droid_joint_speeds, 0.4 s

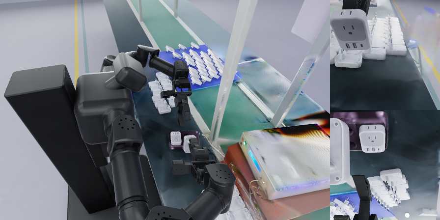R joints -74 -93 90 -117 23 -52 8, 308 -152 212, 15 87 -48, 15 46 88, 14. L joints 110 125 99 -105 -15 -44 -25, 325 -24 187, -11 -89 -44, -5 45 -89, 106. Camera 22 -679 1002, 20 69 -70, 96 -28 0

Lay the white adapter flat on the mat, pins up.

[-0.05, -0.09, -0.08, -0.10, -0.09, -0.03, 0.42, 1.00, -0.13, 0.04, -0.06, -0.09, 0.08, 0.10, -0.35, 0.03]
